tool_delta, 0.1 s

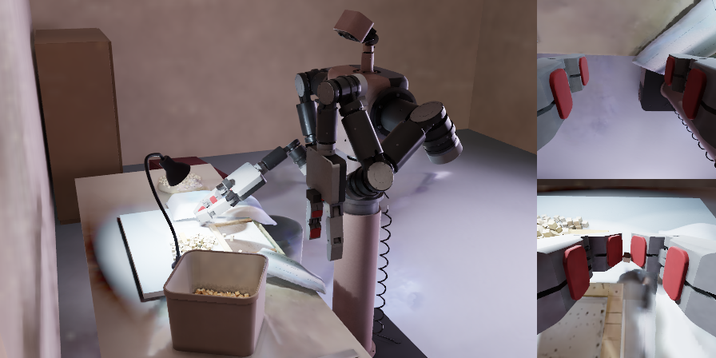R -245 811 1842, -79 53 -32, -36 3 93, 15. L 146 698 1396, 1 100 3, -34 -3 94, 105. Camera 851, 0 34 94, 100 0 0

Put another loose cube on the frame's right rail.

R492496490506500496499 L499502501500500500499
